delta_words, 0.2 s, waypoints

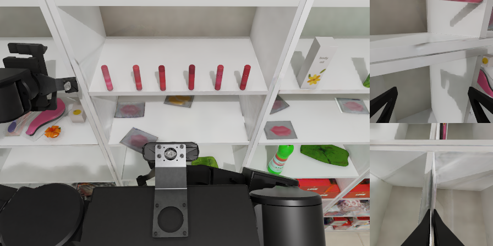R -122 708 482, -72 12 69, -9 -99 8, 4. L -317 377 476, 1 36 93, -2 93 -36, 99. Camera 715, 1 76 65, 100 -1 0

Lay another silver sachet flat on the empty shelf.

R left 2 up 22 near 7 tipleft 1 close 4 L close 1
